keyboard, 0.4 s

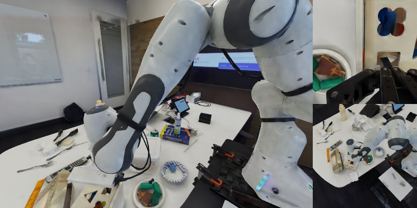R -173 484 363, 0 100 1, -99 0 13, 0. Camera 621, 1 32 95, 100 -3 0

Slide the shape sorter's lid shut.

> x1
